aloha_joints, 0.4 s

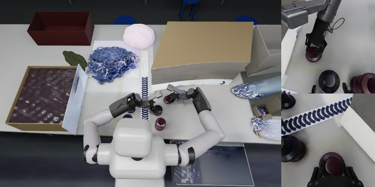R joints 46 53 -58 -71 26 18 55, 504 -233 57, 24 55 -80, 92 -39 0, 42. L joints -47 20 65 -98 -39 61 -16, 399 -119 120, 18 -58 -79, -95 -30 0, 70. Camera -112 -23 1326, 46 2 -89, 2 -100 -1
[-0.823, 0.349, 1.139, -1.713, -0.675, 1.073, -0.288, 1.00, 0.801, 0.927, -1.016, -1.235, 0.453, 0.319, 0.967, 0.59]

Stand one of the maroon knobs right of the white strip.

[-0.835, 0.337, 1.156, -1.701, -0.673, 1.075, -0.284, 1.00, 0.798, 0.926, -1.017, -1.219, 0.451, 0.306, 0.970, 0.39]
